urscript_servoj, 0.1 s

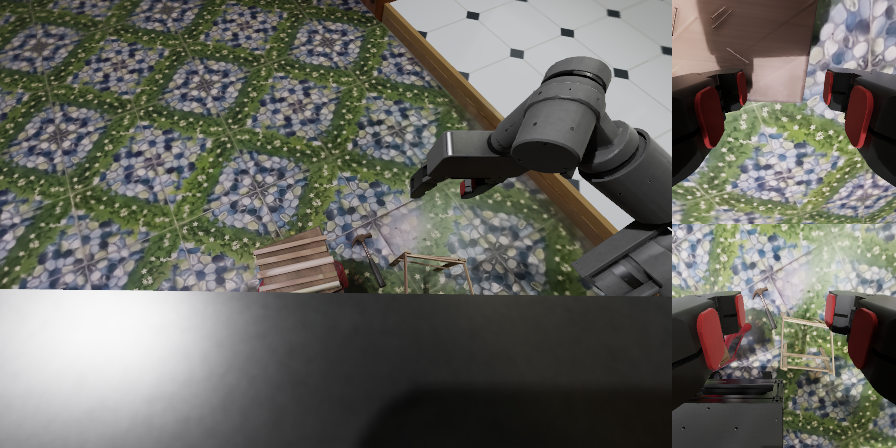R joints 146 -82 32 96 40 -109 -116, 560 -263 302, 28 0 -96, 0 -100 0, 106. L joints -69 -56 95 -63 -38 51 88, 174 733 -87, -13 5 -99, -97 -19 12, 106. Torso joints 435. Base. Camera 137 -2 984, 43 0 -90, 1 -100 1
servoj([2.5565, -1.4288, 0.5658, 1.6816, 0.6955, -1.9093, -2.0304]) # right
rq_move(0) # right
servoj([-1.2088, -0.9774, 1.6627, -1.0930, -0.6599, 0.8907, 1.5344]) # left
rq_move(1) # left
set_torso([0.435])
set_base([0.000, 0.000, 0.0000])

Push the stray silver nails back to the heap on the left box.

servoj([-1.2025, -0.9733, 1.6278, -1.0806, -0.6876, 0.8972, 1.4987]) # left
rq_move(2) # left
set_base([0.000, 0.000, -0.0005])
